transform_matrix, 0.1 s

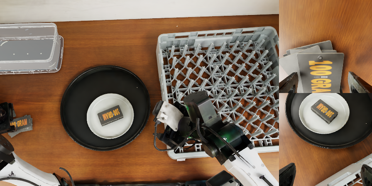R 201 -69 192, 30 60 -74, 89 -45 0, 78. L 266 498 27, 1 -2 -100, 97 25 0, 60. Camera 23 -7 900, 37 1 -93, -3 -100 -2
right matrix: 0.338 0.891 0.304 0.201 0.657 -0.455 0.601 -0.069 0.674 -0.004 -0.739 0.192; gripper: 0.078
left matrix: -0.246 0.969 0.008 0.266 0.969 0.246 -0.022 0.498 -0.023 0.003 -1.000 0.027; gripper: 0.060

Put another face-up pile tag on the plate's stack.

right matrix: 0.338 0.891 0.304 0.201 0.657 -0.454 0.601 -0.069 0.674 -0.004 -0.739 0.192
left matrix: -0.237 0.971 -0.006 0.263 0.971 0.237 -0.009 0.500 -0.007 -0.008 -1.000 0.020
